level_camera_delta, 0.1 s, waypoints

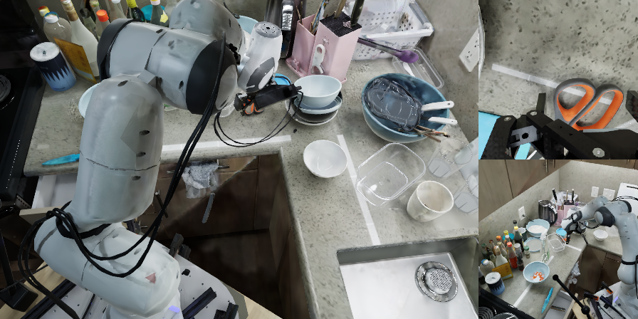R 52 873 769, -5 99 10, -89 0 -45, 88. Camera 880, 0 84 54, 100 0 0

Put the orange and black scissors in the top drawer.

R500499497499501499500
